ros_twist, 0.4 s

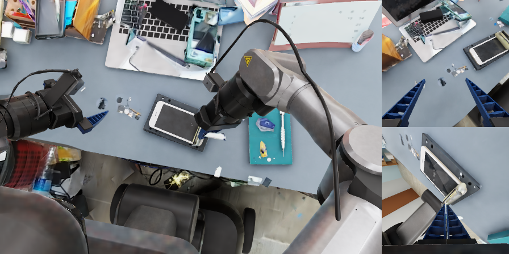R 241 -84 60, -47 48 -74, 27 -72 -64, 2. L 287 213 98, 46 -36 -81, -61 -79 0, 100. Camera 183 -169 863, 9 15 -98, 17 -98 -13

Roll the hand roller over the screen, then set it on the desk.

right_twist: {linear: {x: -0.003, y: -0.012, z: -0.001}, angular: {x: 0.00, y: 0.00, z: 0.00}}
right_gripper: {position: 0.000}
left_twist: {linear: {x: 0.000, y: 0.000, z: 0.000}, angular: {x: 0.00, y: 0.00, z: 0.00}}
left_gripper: {position: 0.101}
